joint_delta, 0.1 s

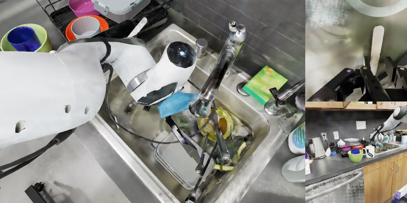R joints -29 55 18 -83 -3 140 -77, 714 -147 -110, 10 19 -98, -86 51 0, 30. Camera 417 -356 560, 34 30 -89, 65 -76 0

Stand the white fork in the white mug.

R504506497506498503502499
